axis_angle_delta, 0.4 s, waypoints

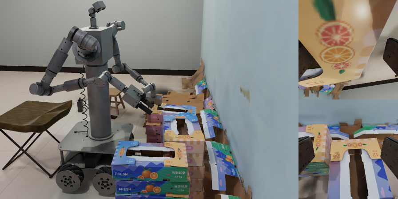R 376 -447 720, 79 0 -61, -1 -100 -1, 78. L 322 427 378, -2 51 -86, -98 15 11, 78. Camera 504 -1775 1261, -9 93 -34, 99 10 0

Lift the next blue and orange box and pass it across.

right position: -0.1 -0.2 -0.2; rotation: -0.45 0.85 -0.27 0.1
left position: 0.6 1.1 -2.0; rotation: -0.15 -0.99 -0.01 7.0
